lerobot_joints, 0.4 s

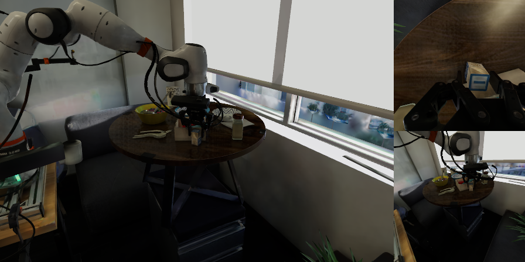R joints -15 36 -8 -85 7 123 -68, 667 -259 47, 0 0 -100, -68 74 0, 53. Camera 261 -1056 449, 42 82 -40, 89 -46 -1
{"j1.pos": -14.9, "j2.pos": 36.3, "j3.pos": -8.3, "j4.pos": -84.8, "j5.pos": 6.5, "j6.pos": 122.5, "j7.pos": -68.4, "grip.pos": 59}

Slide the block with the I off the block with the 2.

{"j1.pos": -14.9, "j2.pos": 35.4, "j3.pos": -8.2, "j4.pos": -85.5, "j5.pos": 6.5, "j6.pos": 122.5, "j7.pos": -68.5, "grip.pos": 59}
